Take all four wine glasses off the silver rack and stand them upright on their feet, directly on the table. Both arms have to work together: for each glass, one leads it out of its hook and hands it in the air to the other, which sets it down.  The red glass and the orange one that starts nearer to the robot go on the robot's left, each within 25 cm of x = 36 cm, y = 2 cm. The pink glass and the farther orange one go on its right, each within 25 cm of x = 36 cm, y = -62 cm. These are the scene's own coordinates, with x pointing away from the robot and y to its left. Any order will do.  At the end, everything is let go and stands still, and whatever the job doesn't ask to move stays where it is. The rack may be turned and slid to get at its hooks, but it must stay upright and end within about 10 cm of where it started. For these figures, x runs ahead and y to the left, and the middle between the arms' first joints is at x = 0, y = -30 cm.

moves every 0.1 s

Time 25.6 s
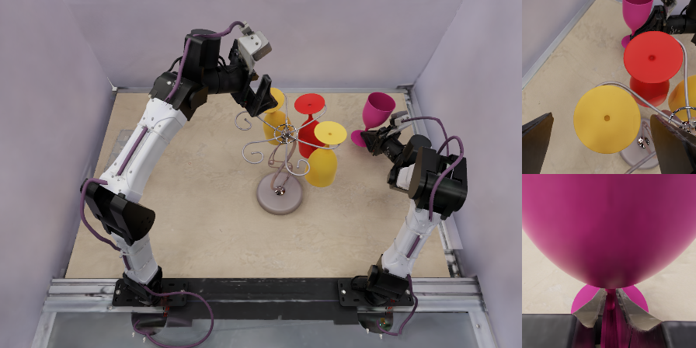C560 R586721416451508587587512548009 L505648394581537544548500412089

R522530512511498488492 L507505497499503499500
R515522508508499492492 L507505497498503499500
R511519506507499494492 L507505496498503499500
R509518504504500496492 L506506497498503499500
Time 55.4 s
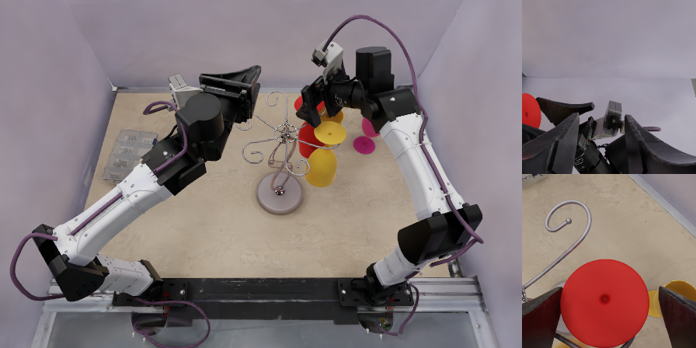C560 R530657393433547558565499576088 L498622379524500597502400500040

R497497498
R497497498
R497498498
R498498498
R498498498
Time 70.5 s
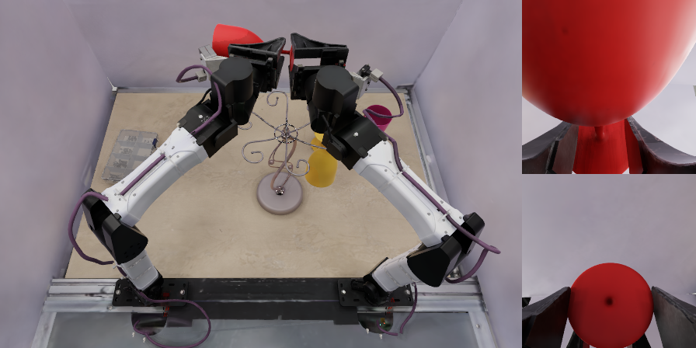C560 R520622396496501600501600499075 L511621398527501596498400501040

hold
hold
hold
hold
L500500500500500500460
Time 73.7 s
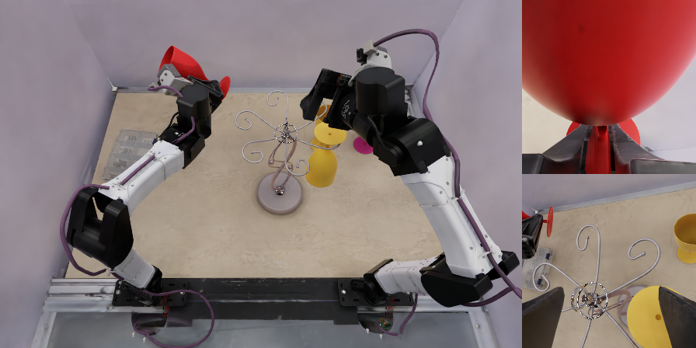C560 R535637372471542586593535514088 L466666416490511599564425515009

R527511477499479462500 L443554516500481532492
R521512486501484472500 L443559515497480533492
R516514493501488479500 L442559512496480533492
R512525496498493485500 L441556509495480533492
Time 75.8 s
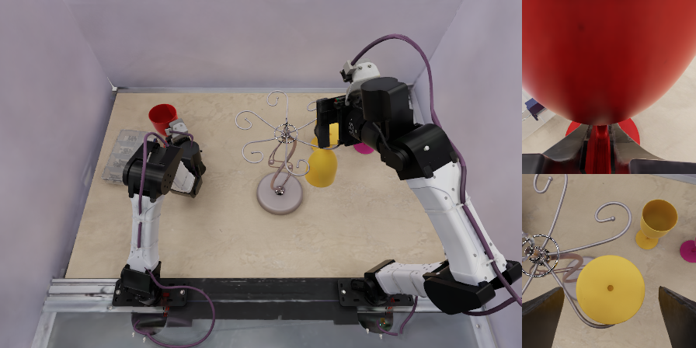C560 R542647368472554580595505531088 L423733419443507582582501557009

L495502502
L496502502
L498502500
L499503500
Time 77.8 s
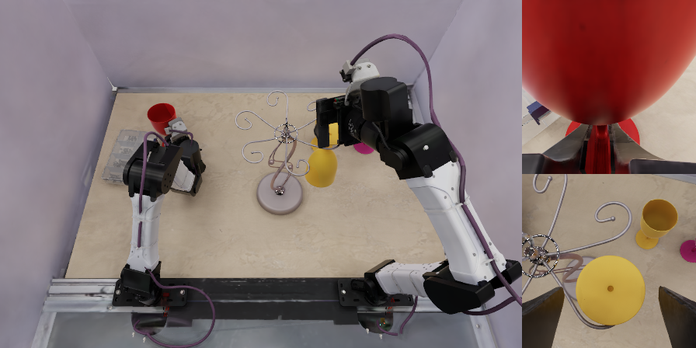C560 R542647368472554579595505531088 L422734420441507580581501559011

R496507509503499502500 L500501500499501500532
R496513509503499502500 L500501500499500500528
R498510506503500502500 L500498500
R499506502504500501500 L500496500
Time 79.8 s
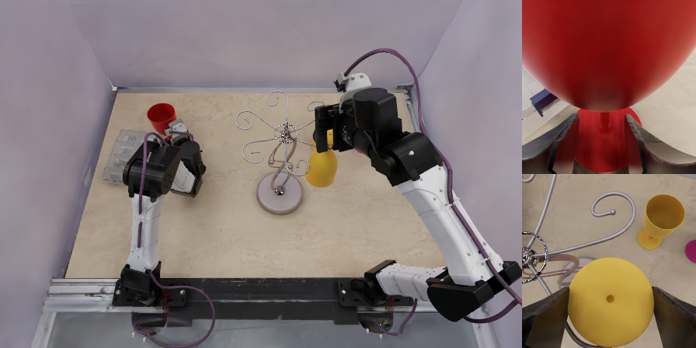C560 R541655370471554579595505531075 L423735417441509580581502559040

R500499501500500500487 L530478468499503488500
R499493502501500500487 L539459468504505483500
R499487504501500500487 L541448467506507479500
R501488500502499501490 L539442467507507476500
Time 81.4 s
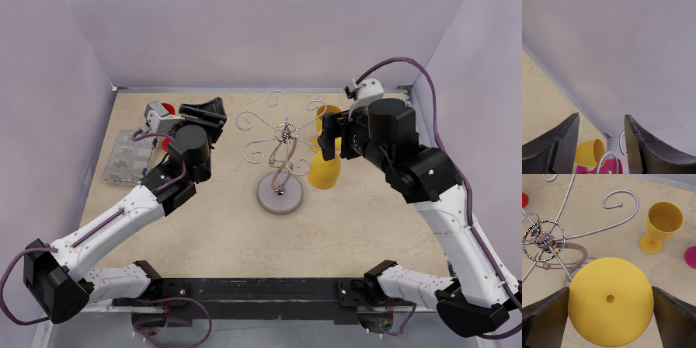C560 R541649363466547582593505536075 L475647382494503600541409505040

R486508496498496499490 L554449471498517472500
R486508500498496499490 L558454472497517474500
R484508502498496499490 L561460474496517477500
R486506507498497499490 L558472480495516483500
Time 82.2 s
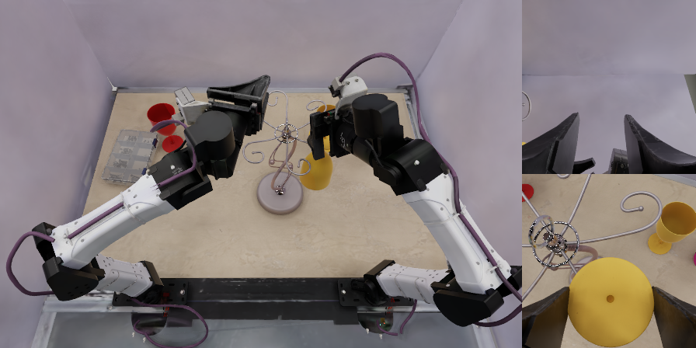C560 R536652365464550579592504539075 L503620370522497598500400497040

R498498500 L512505505497503501500
R498498500 L507507502497502502500
R498498500 L505506501498502503500
R498498500 L504505502498501503500
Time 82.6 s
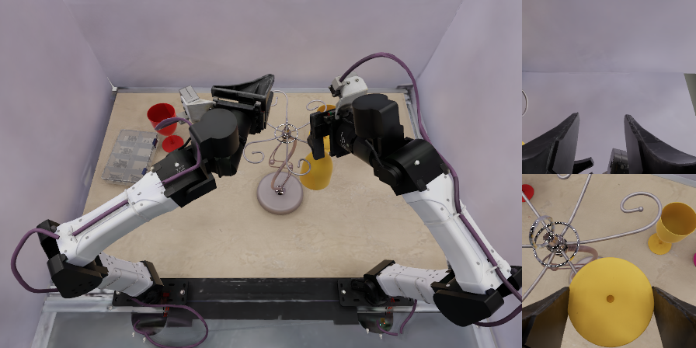C560 R536651365464550579592504539075 L505620371523498597499400498040

R498499500 L504505502498501503500
L504505502498501503500
L503507502498501503500
L502506502
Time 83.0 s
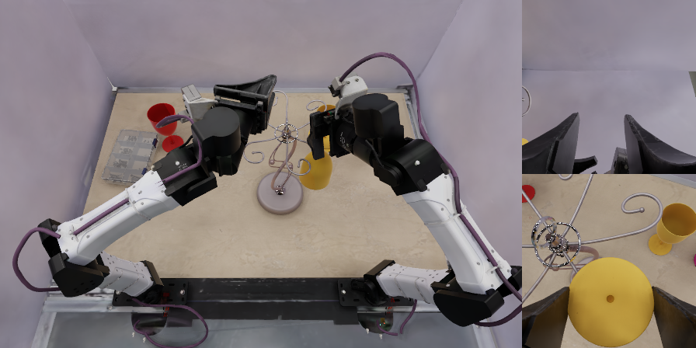C560 R536651364464550579592504539075 L506621371524500597501400500040

L500503501
hold
L498498501
L498498501
L498498501
L499498500
L499498500
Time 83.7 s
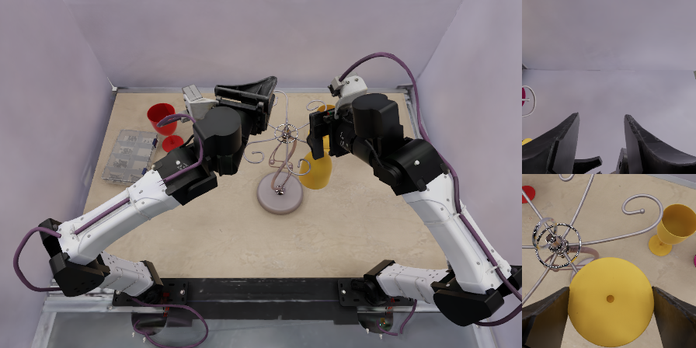C560 R536651365464550579592504539075 L506622371524501597502400501040

L500498500
L500498500
L499498500
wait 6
R496500504
R492500508500499500490
R491500514
R493498518500500500490
R498495520501502500490
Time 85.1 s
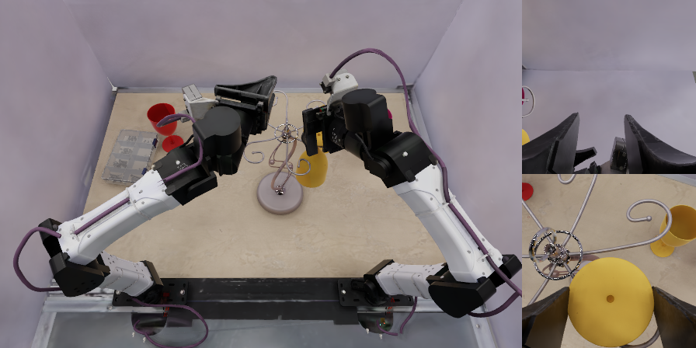C560 R533653368464552578592504540075 L506622371524501597502400500040

R502493521502503500490
R511494521502505499490
R517495520502507499490
R523494517502508498490
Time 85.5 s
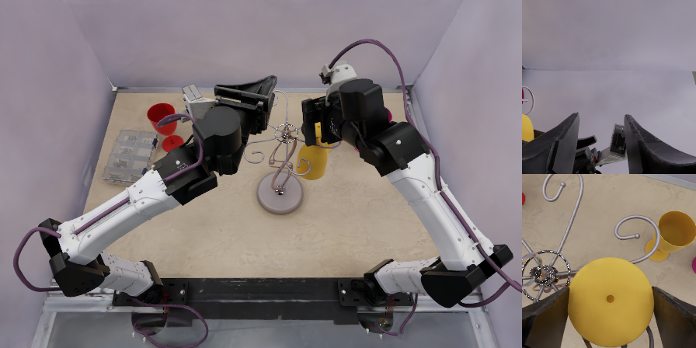C560 R535654374469552579594504535075 L506622371524501597502400500040

R526493514502508498490
R530491511503508498490
R532491508503509497490
R530491505503507497490
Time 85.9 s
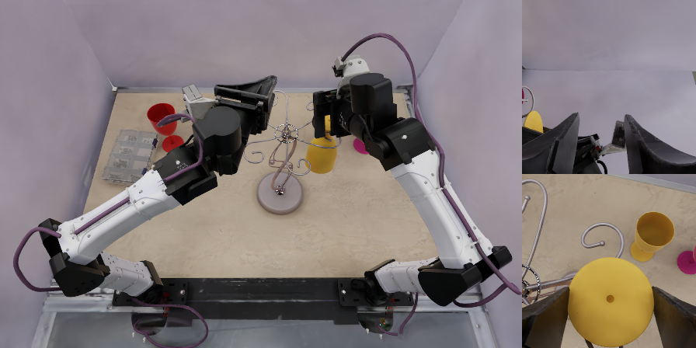C560 R542653378476552582596502527075 L506622371524501597502400500040

R527490502503505498490
R530485501504505500490
R533479501506506502490
R537462501511508505490
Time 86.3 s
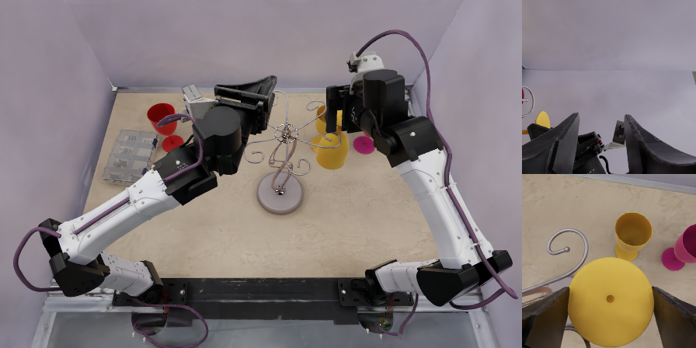C560 R550652381483551584598502518075 L506622371524501597502400500040

R538446501516509509490
R540428503521512514490
R541416504524515519490
R540409503526518527490
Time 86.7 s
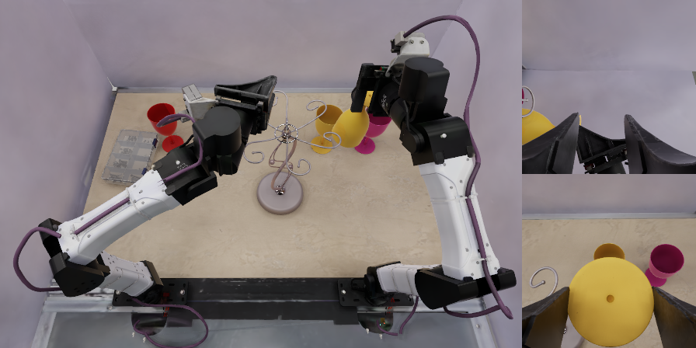C560 R564634383493534594599511503075 L506622371524501597502400500040

R537408502527519533490
R520416501526515540490
R503424501525510545490
R479448505519502548490
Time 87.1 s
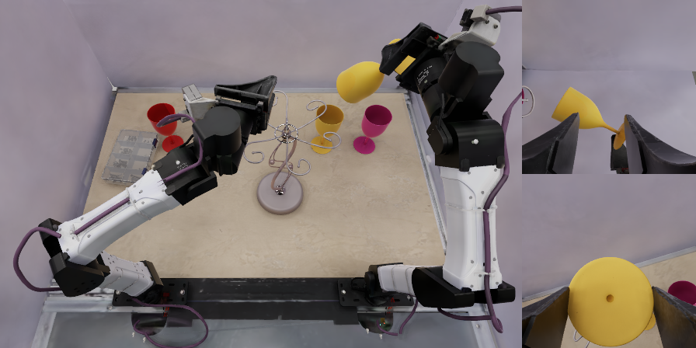C560 R571610383502507600589545495075 L506622371524501597502400500040

R466467508514498551490
R451485510508493552490
R444498513504491552490
R439507513500490551490
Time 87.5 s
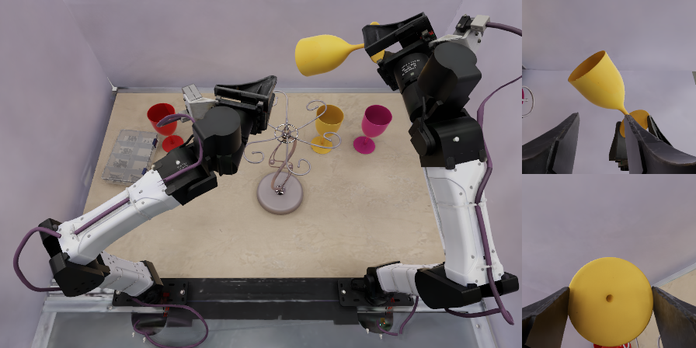C560 R555606386494499600559580505075 L506622371524501597502400500040

R437510512499489551490
R435516511496489546490
R435522510494489541490
R444521507494491533490
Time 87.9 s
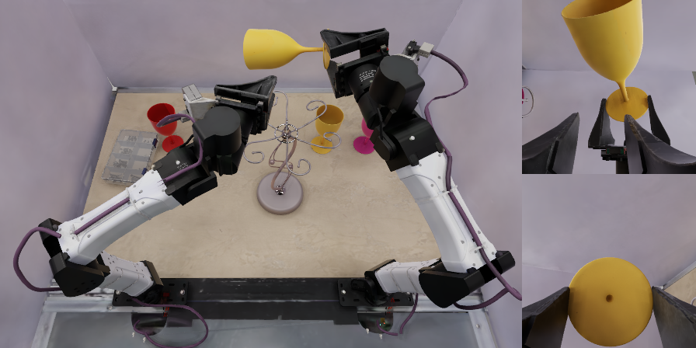C560 R533614389481500598523597504075 L506622371524501597502400500040

R453519504494493528490
R466516501495495520490
R473515500496496514490
R485511500498498509490
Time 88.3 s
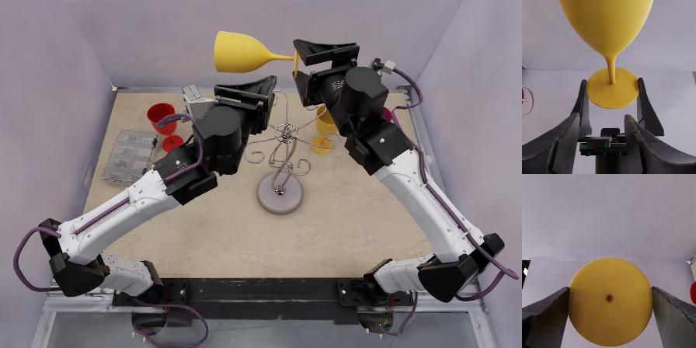C560 R520620389474502596505600500075 L506622371524501597502400500040

R493508502498499505490
R499505502499500503490
R501503502
R501503502
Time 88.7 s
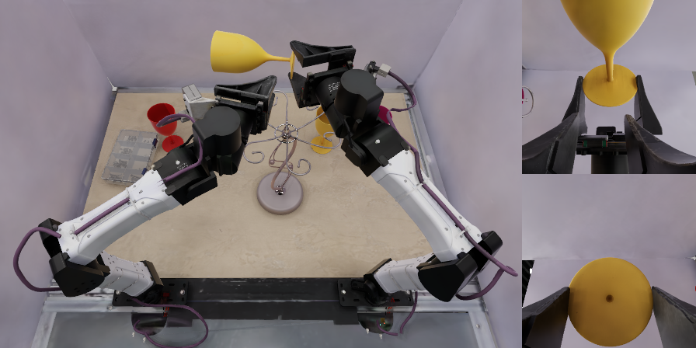C560 R519620389473501596501600499075 L506621371524501597502400500040

R501504502
R500505502
R500505501
R500504500
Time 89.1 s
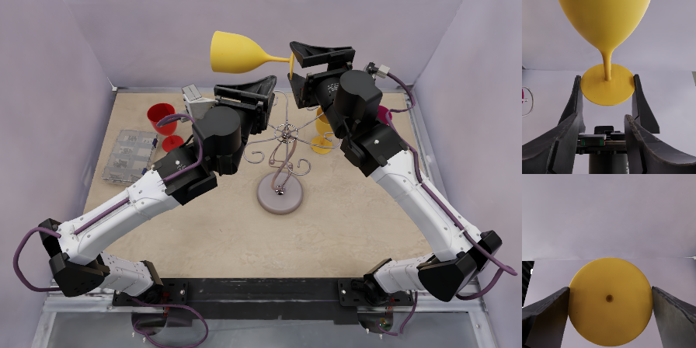C560 R519621389473502596501600499075 L506621371524501597502400500040

hold
hold
R500498499
R500498499
R500498499
R500498499
R500498499
R500498499
R500498499
R501498499
R501498499
R501498499
hold
R501498500
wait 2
R501498500 L507499510500501498500
L514498520500503497500
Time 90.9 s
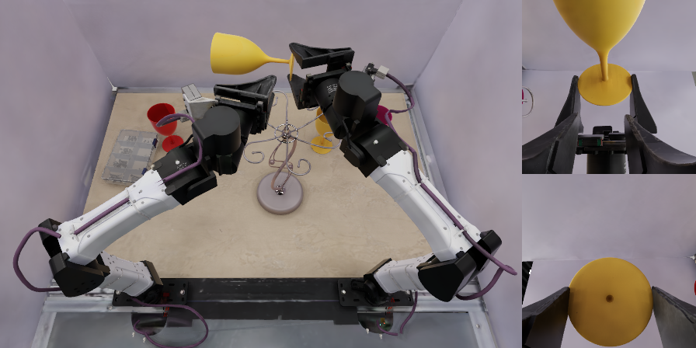C560 R519622389473502596501600498075 L505621372524501597501400500040

L516498533500502497500
R501498500 L519500541
L518503539499501499500
L516503534
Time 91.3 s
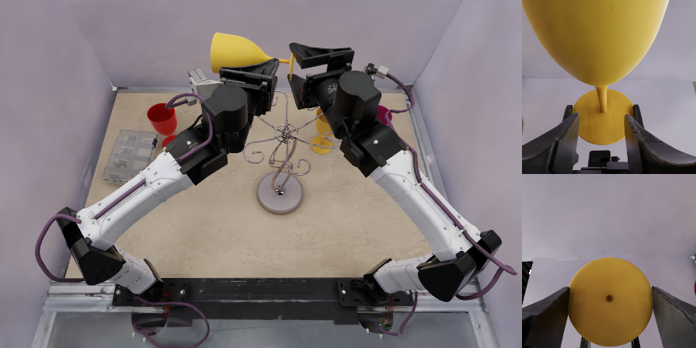C560 R519622389473502596501600498075 L508621384522501598500400501040

R501498499 L514499525
L511498521501501499500
L509499514
L508500508
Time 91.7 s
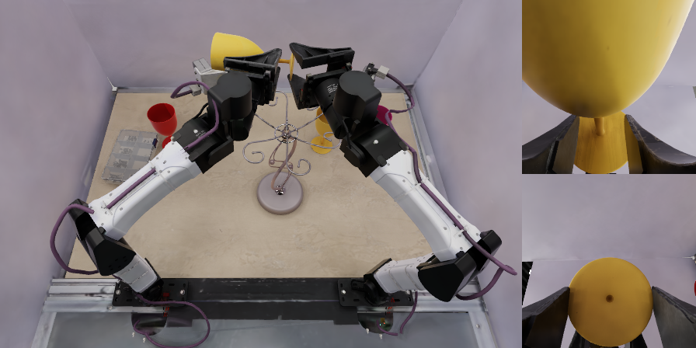C560 R519622389473502596501600498075 L509621390522501598499400501040

L508501504
L507500503
L507500503
L507500503
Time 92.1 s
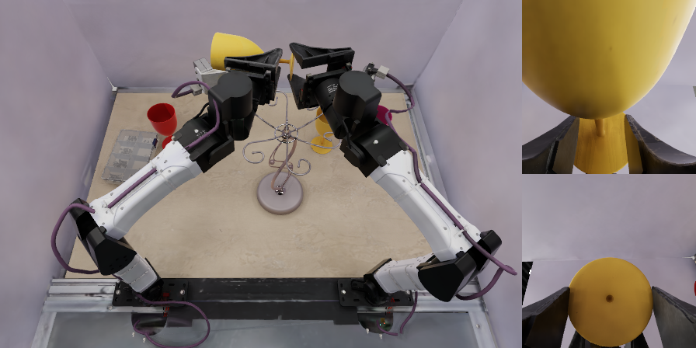C560 R519622389473502596501600498075 L509621390522501598499400501040

L506500503
L505501502
L503501501
hold
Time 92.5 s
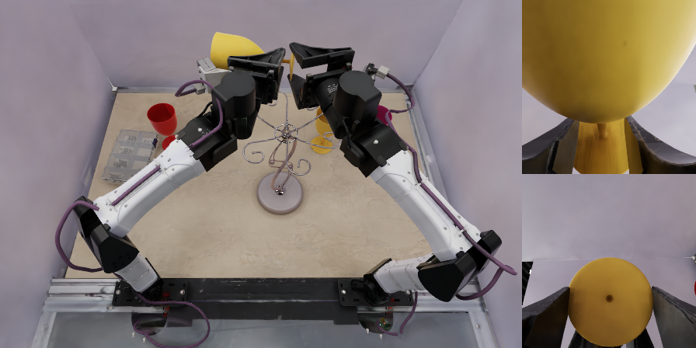C560 R519622389473502596501600498075 L511622391523500597499400501040

hold
hold
hold
hold
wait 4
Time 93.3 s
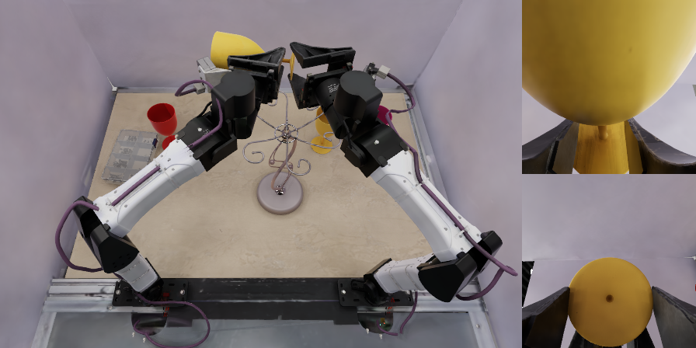C560 R519621389473502596501600499075 L511621391523500597499400500040

L500500500500500500460
L500500500500500500460
L500500500500500500474
L500501500499500500492
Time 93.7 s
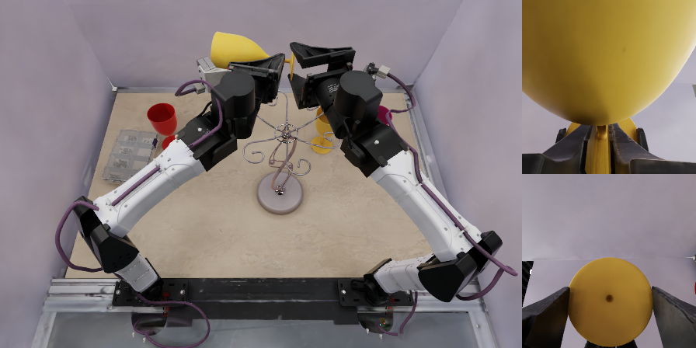C560 R519621389473502596501600499075 L511621391523500597499400500009

L500501500499500500492
L500501500499500500492
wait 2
R499501501500500500515
R499501501500500500515
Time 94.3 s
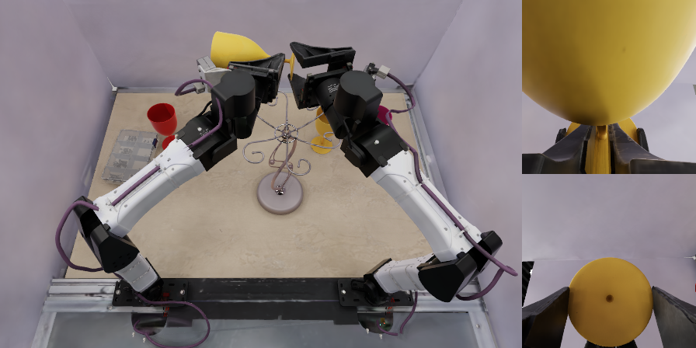C560 R519621389473502596501600498081 L511621391523500597499400501009

R499501501500500500513
hold
hold
hold
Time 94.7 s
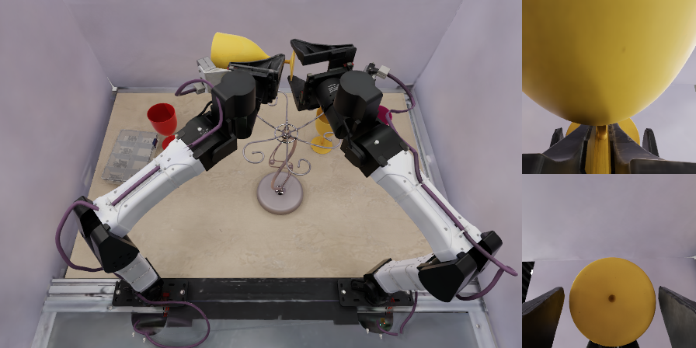C560 R519621389473502596500600499088 L511621391523501597499400501009

hold
R502515487498495487500 L490503502502502506492
R504530474496491474500 L481506505504503512492
R520534466496488462500 L464519515505501520492
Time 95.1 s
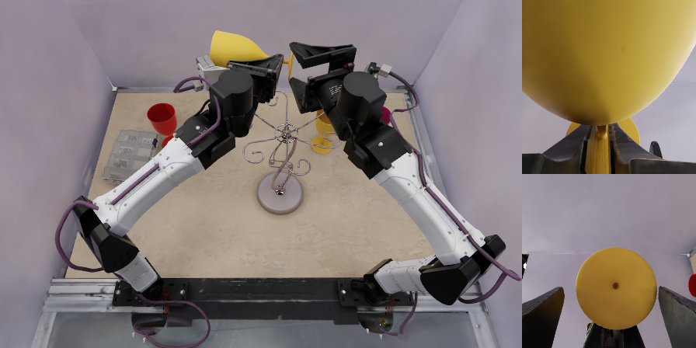C560 R520621385469503595509600499088 L509624393524502597504400501009

R535538464496488454500 L449528521505498526492
R548538467498488450500 L439535525506495530492
R551539468498487447500 L437534526507493531492
R551536466499486446500 L439537525508492532492
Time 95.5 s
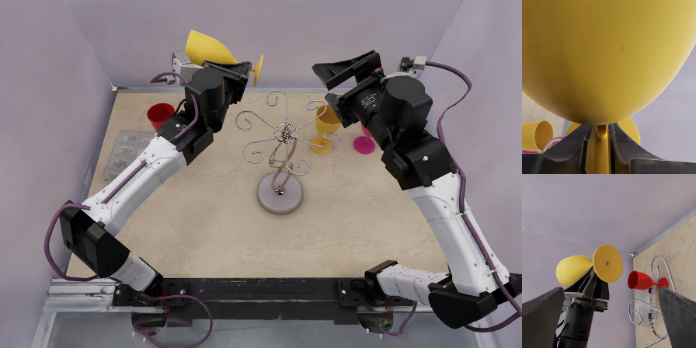C560 R536624376467513594547588504088 L490638403515509598532405503009

R552533463499485446500 L441538525508490532492
R552533461499484447500 L447543524508488533492
R552532460499484447500 L451546522508487533492
R550531461499485449500 L457551519508486534492
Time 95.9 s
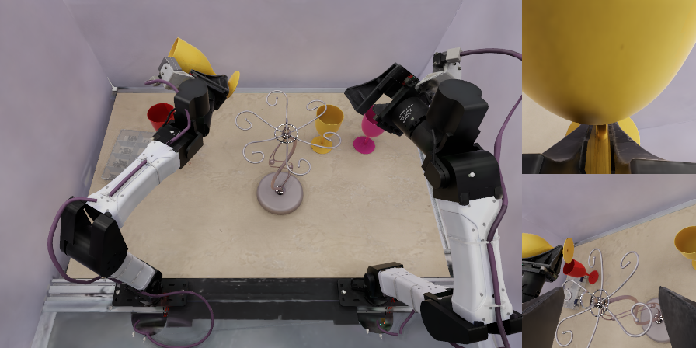C560 R555626366470524592581558511088 L474656411503510599559420506009

R548529462498486451500 L460558519506484535492
R545525467497489456500 L464566517504483536492
R542521470497492461500 L466571514502482536492
R534520476496493468500 L465571509502481536492
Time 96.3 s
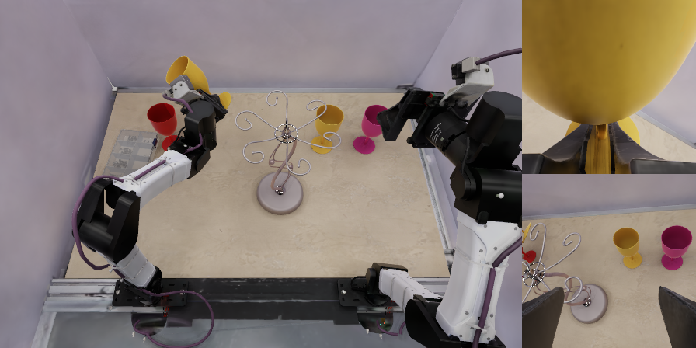C560 R571627357479531593597522514088 L466681416488510599582445516009

R527519480495494473500 L464569506501481536492
R519516485495495481500 L466570501500482535492
R515513489495497486500 L469571497498484534492
R509512494495498492500 L473565494497487529492
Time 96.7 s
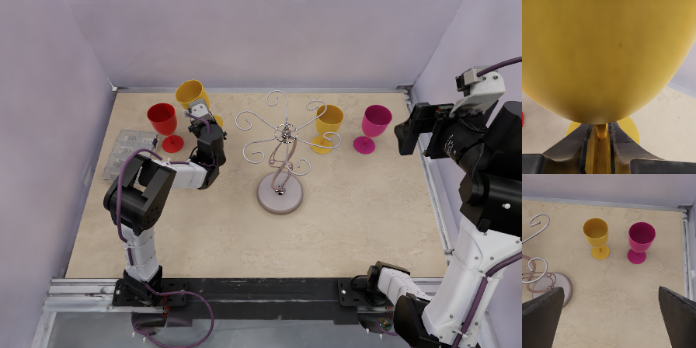C560 R579628352486534593599503514088 L458709419472509596593478529009

R503511497495497495500 L477559493497489525492
R499511499495497498500 L482545492498491518492
R499511499495497499500 L486536492500493513492
R499511500495498500500 L490526492501495508492
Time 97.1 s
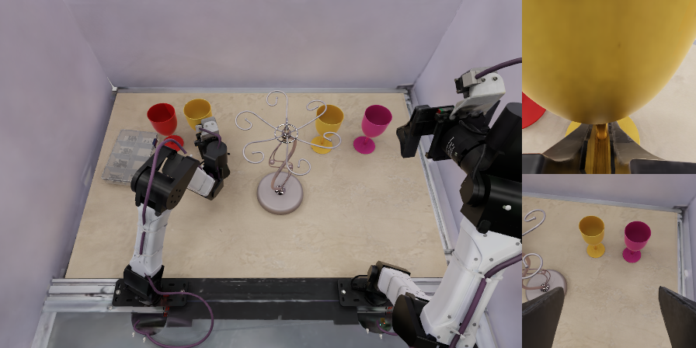C560 R579628352486535593599500515088 L453728418464509593593499536009

R499511500495498500500 L494519494502497505492
R500510501496499500500 L496513494502498503492
R500508501497499500500 L497510495501498502492
R500505501 L498504496
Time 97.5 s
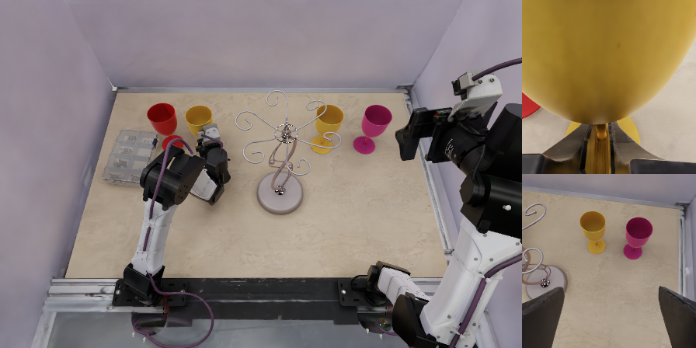C560 R579629351485537592599500516088 L452733417463508593593501537009

R500505501 L498503496
R501504501 L498503495
R500503501 L498503495
R501503501 L498503495
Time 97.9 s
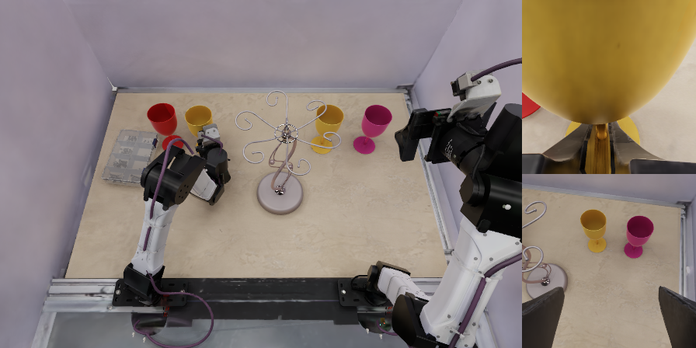C560 R579630351484537591599500517088 L452733417463508593593501537009

R501502501 L498503495
L498503495
L498502496
L498503496
